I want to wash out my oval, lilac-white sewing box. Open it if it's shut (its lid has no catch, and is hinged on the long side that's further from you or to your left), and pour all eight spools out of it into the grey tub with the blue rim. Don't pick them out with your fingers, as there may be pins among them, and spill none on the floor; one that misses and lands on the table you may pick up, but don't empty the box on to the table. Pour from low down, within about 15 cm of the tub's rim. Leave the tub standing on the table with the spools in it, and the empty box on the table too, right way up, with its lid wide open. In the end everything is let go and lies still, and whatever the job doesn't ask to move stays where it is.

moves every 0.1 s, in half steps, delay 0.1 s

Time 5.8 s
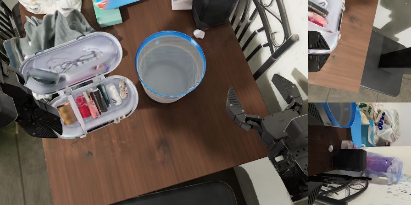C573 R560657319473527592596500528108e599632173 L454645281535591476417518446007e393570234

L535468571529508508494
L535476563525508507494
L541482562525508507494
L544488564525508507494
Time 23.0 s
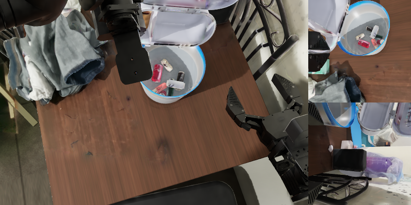C573 R560657319473527592596500528108e599632173 L493632331505593537402512484006e428550263

L519502508508508499495
L517502508508508501495
L517502506508508501495
L517502506508506499495
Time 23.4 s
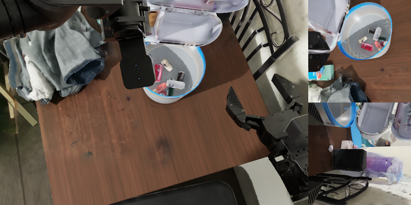C573 R560657319473527592596500528108e599632173 L496633333507590542401512491006e429550263

L515502508508506499495
L509500505504504499495
L506500501
hold
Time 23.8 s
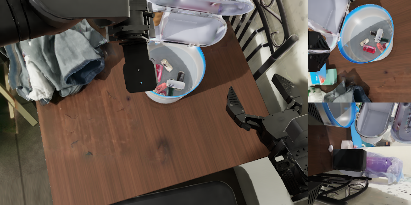C573 R560657319473527592596500528108e599632173 L498634334509589545401512494006e429550263

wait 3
L513502506512510498495
L525508507523522497495
L520514499525526497495
L514514498525524497495
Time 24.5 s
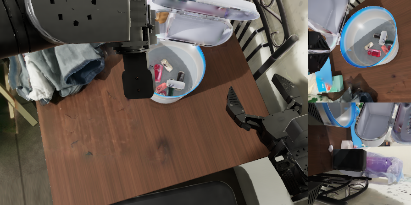C573 R560657319473527592596500528108e599632173 L502634335515583554401514506006e427551263

L506512497527522497495
L505512495529522498495
L501512492527522495495
L503514490527520495495
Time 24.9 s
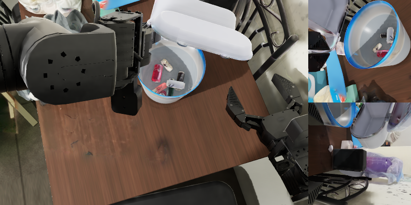C573 R560657319473527592596500528108e599632173 L504635336527569567404513526006e420554260

L499512494529518494495
L501512490527518491495
L497512492527516491495
L497512490529514492495
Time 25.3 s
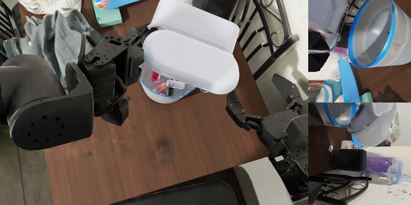C573 R560657319473527592596500528108e599632173 L504636335540551576410510542006e412561257

L495514489530512490495
L493516489530510490495
L493516489530508490495
L491516491530506490495
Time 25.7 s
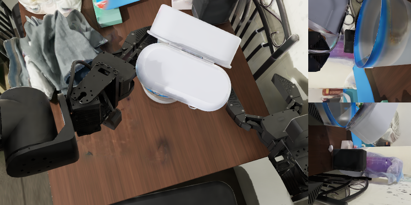C573 R560657319473527592596500528108e599632173 L504636334551529581415505552006e407571255

L489516493530504488495
L489518495532502488495
L489520495532502490495
L491520495532502490495
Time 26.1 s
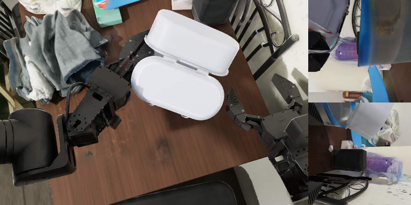C573 R560657319473527592596500528108e599632173 L503637332556504583417498556006e406585255

L492514499517500494495
L496512501
L493500491486496496495
L485502478471492490495
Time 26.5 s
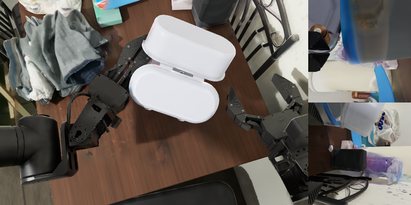C573 R560657319473527592596500528108e599632173 L502640332556495583417497556006e406592254

L486500468465492490495
L486500466463492489495
L486498466465492488495
L484498464465494488495
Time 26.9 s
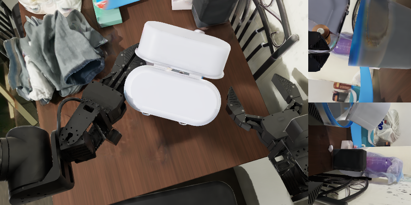C573 R560657319473527592596500528108e599632173 L499641327551510586414515549006e402587250

L482502464463494489495
L482498464465494490495
L483498462467494488495
L481500461465494488495
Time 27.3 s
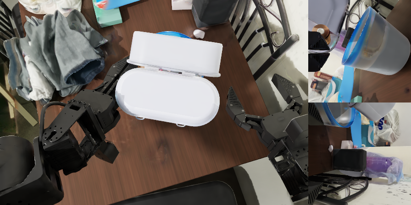C573 R560657319473527592596500528108e599632173 L494642319547531583414536536006e395581241

L481500461465496488495
L480494463467496488495
L476496463467494488495
L476496463467496488495
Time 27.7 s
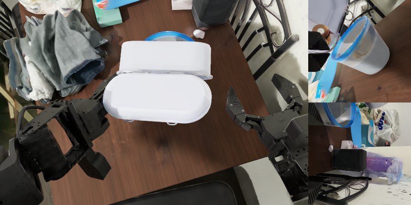C573 R560657319473527592596500528108e599632173 L489644311547548574417552519006e390577230

L477498461465496488495
L476498463467494488495
L474500465467494488495
L472506462465496488495
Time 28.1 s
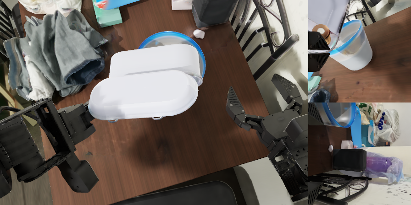C573 R560657319473527592596500528108e599632173 L485645302550562561422563501006e387577219

L468506464465496490495
L468506462465494490495
L472506464469496490495
L476508469475496493495
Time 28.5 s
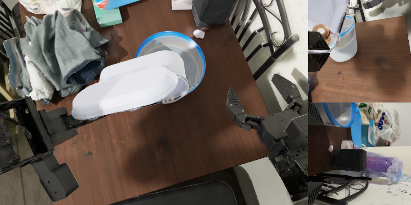C573 R560657319473527592596500528108e599632173 L479647293554571545428567481006e386579213

L479508473479496493495
L490504483486498496495
L492504487490500497495
L492504485488500497495
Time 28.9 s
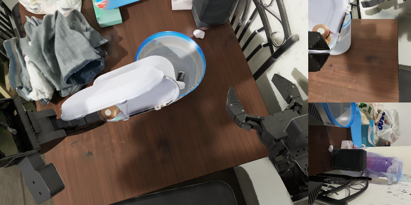C573 R560657319473527592596500528108e599632173 L476648289556574536431566470006e385580210

L490506485488498497495
L492504487490500497496
L494504485490500497496
L492504485490500499495
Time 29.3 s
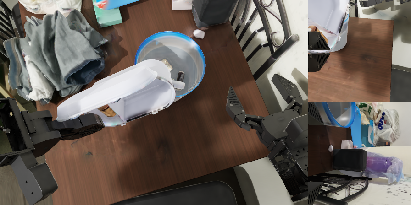C573 R560657319473527592596500528108e599632173 L475649286558576531433566465006e385581209

L494504485488500497495
L495502491494500497496
L497502496
L501502494
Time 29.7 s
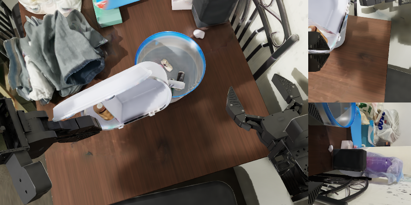C573 R560657319473527592596500528108e599632173 L473649285559576528434565461006e385581209

L502500496
L502500496
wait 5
L517494524501498492496
L534488549504494484496
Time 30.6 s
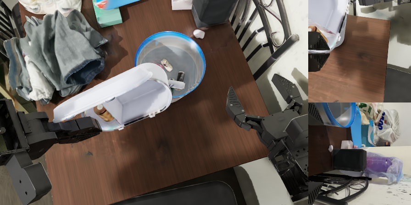C573 R560657319473527592596500528108e599632173 L473650284559576527434565461006e385581209

L534490565506492483496
L521496543503494488496
L519496543503492488496
L531488556506490483496
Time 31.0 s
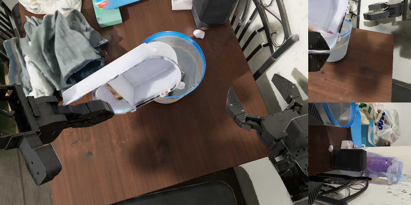C573 R560657319473527592596500528108e599632173 L481647294567567532444574461006e387576218

L536488565506490481496
L521496541503494488496
L519496541506492487496
L531488556509488479496
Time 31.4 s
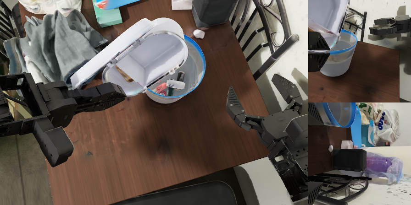C573 R560657319473527592596500528108e599632173 L487645303573558538456581462006e389575226

L530490554508490481496
L530490554509488477496
L535488563512484471496
L521496541508488483496
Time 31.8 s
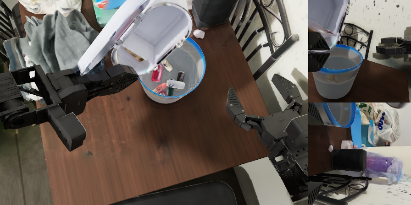C573 R560657319473527592596500528108e599632173 L494641314578541547474590465006e391576232

L518498532508488483496
L525488543513484475496
L529492546516482472496
L527492546518482472496
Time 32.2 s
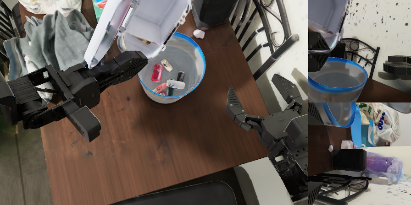C573 R560657319473527592596500528108e599632173 L500639322578524558493595471006e394580238

L527494542518484472496
L527492542520486472496
L527494542523488475496
L527494544527488477496
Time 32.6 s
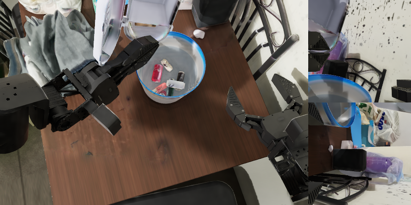C573 R560657319473527592596500528108e599632173 L505636330574498567516598485006e399588246

L523494541531488492496
L519494539534488504496
L514490536535488512496
L510492532532488518496
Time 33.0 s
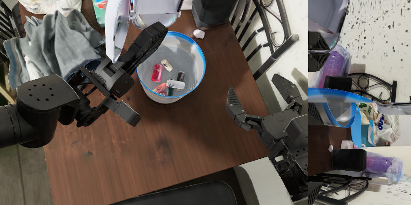C573 R560657319473527592596500528108e599632173 L510635338568480570520598509006e406595254

L505490525532490522496
L503490521532490522496
L500490520532490522496
L500490516532490522496
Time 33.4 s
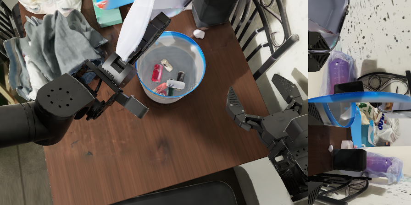C573 R560657319473527592596500528108e599632173 L512633342567474570504595532006e411595258

L496490514531490524496
L495490511529490526496
L493490509529490524496
L495490505531492524496
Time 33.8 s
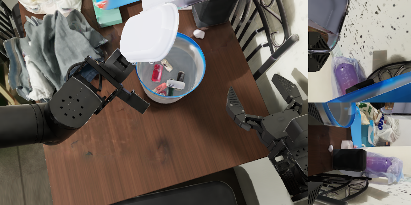C573 R560657319473527592596500528108e599632173 L511631345567470568486585551006e414595261

L497494506531494524496
L495492507531494524496
L497494508531496524496
L497494506531496526496
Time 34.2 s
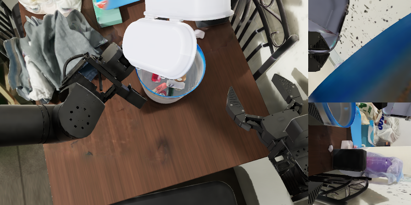C573 R560657319473527592596500528108e599632173 L511630345570467564471568567006e418594264

L499496506531496526496
L501496504531498526496
L500498504518500514496
L496498503507500505496
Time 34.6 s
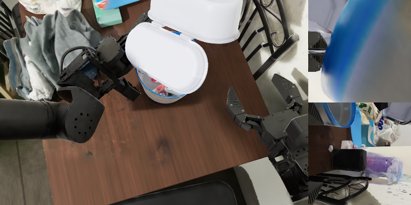C573 R560657319473527592596500528108e599632173 L512630345575467558460548578006e422592267

L498496502
hold
L498496502
L498496502
L498496502
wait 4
L486508480484500498496
L475518459468502496496
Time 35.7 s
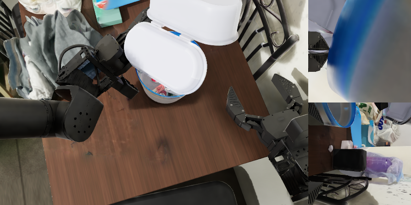C573 R560657319473527592596500528108e599632173 L511629345575468558460547578006e421591267

L470526446460502497496
L471524444460502497496
L471524444460504497496
L470524446458504497496
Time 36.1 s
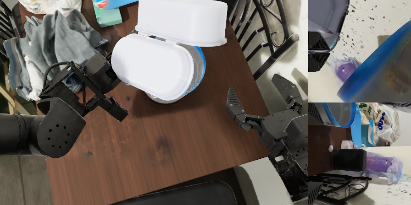C573 R560657319473527592596500528108e599632173 L505634336575482564462567564006e411583259

L470522446460504499496
L471520444460504499496
L471522444460504497496
L471522444462504497496
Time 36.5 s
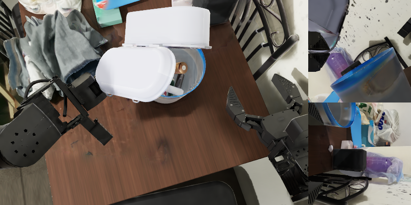C573 R560657319473527592596500528108e599632173 L498638325576500564464583543006e401574249

L470522446462504499496
L470522446460502499496
L470520446460502497496
L471520444460502497496
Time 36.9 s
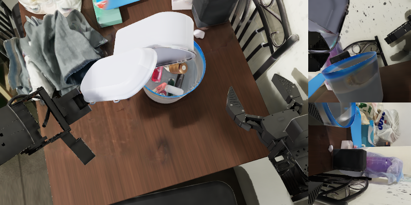C573 R560657319473527592596500528108e599632173 L492643314578516561466592519006e395568238

L468520446462502497496
L470518446462502497496
L468520446460500497496
L470520446462498497496
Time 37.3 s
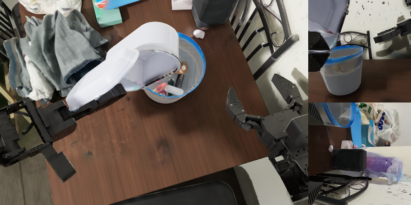C573 R560657319473527592596500528108e599632173 L486647303579531553468594492006e392564230

L470520446462498497496
L473520444460498497496
L471520444460498497496
L471520444462498499496
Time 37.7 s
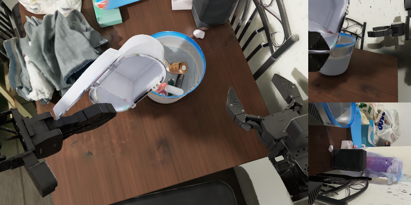C573 R560657319473527592596500528108e599632173 L480651293579543544470589466006e391561225

L471520444462496499496
L473518442460496499496
L475520442460498499496
L475520444462498499496
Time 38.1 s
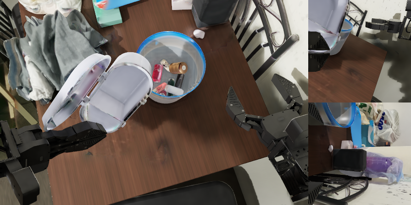C573 R560657319473527592596500528108e599632173 L475655283578552534472578444006e392558223

L473520442460498501496
L473520440460498501496
L475520442460500501496
L475522440460500501496
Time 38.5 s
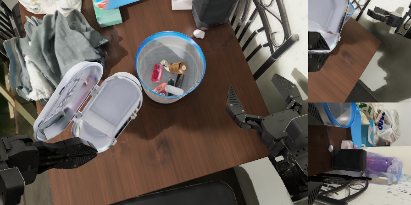C573 R560657319473527592596500528108e599632173 L469659271577561518473557423006e394555226

L475522442460498501496
L477522441460498501496
L477524443460500501496
L479526445460500501496
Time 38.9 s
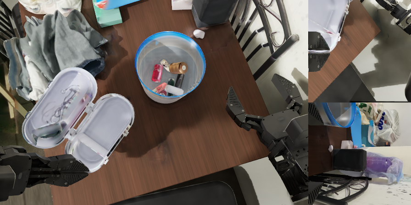C573 R560657319473527592596500528108e599632173 L464663261576565501473533410005e396556232

L486518466476500501496
L491520473480500500496
L493522473478498499496
L492526471478500499496
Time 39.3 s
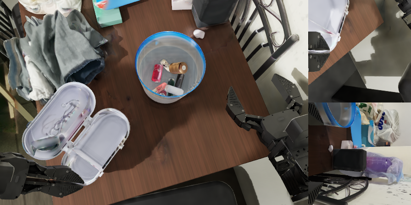C573 R560657319473527592596500528108e599632173 L461668255575565489473515405005e398559238

L497516479484500498496
L500514488490500499496
L501512490492500497496
L501512490492500497496
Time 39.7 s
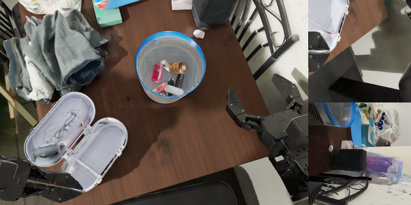C573 R560657319473527592596500528108e599632173 L460673252575564484474506404005e398563241

L501512490492500497496
L503506494
L504506497496500498496
L502508496494500499496
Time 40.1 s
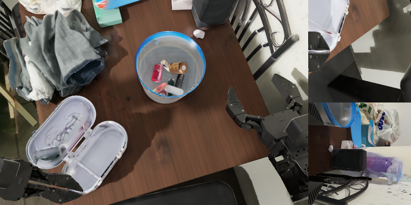C573 R560657319473527592596500528108e599632173 L459675251575563481474502403005e398567242

L503508494
L501504494
L500504496
L499502496
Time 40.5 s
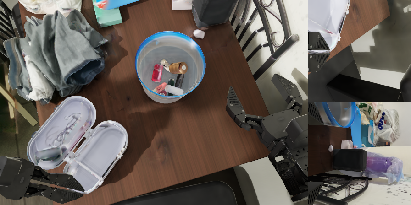C573 R560657319473527592596500528108e599632173 L460676251576562480474501403005e398568243

L499502496
L499502496
L499502496
L499502496
L499502496
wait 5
L498502498498500500526
L498502498498500500526
L500500498500500500522
L504496502502500498509
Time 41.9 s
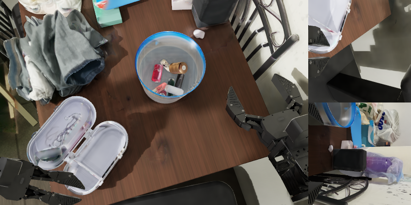C573 R560657319473527592596500528108e599632173 L459677250575562479474500403025e398568243

L502496502
hold
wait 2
L487452504
L473408509
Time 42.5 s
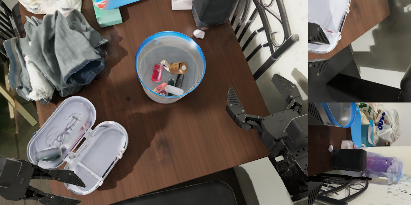C573 R560657319473527592596500528108e599632173 L459675250576562480474500403030e398567242

L454392516500500500540
L442398515500500502540
L459444509502500502540
L483484504502500502540
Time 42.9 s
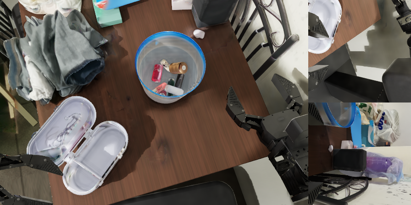C573 R560657319473527592596500528108e599632173 L451656253576562479474500404063e400554238

L498500498500500500540
L500500498500500500529
L500500498500500500516
L500502498498500500505
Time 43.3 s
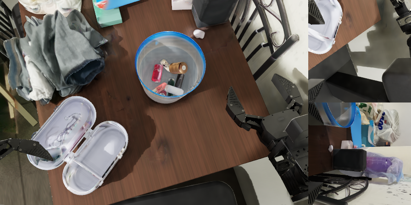C573 R560657319473527592596500528108e599632173 L450655253576562480474501404103e400552237

hold
hold
hold
hold
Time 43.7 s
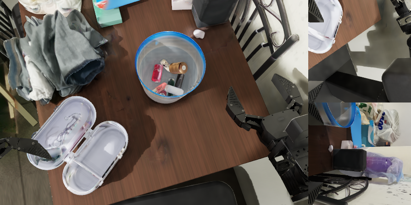C573 R560657319473527592596500528108e599632173 L450655253576562480474500403108e400553237

hold
hold
hold
hold
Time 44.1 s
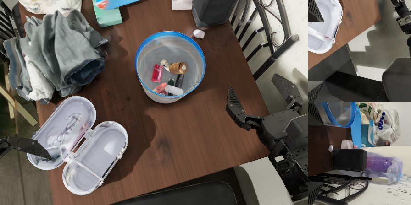C573 R560657319473527592596500528108e599632173 L450655253576562479474500403108e400553237

hold
hold
hold
hold
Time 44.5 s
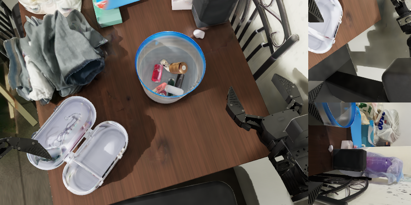C573 R560657319473527592596500528108e599632173 L450655253576562479474500403108e400553237

hold
hold
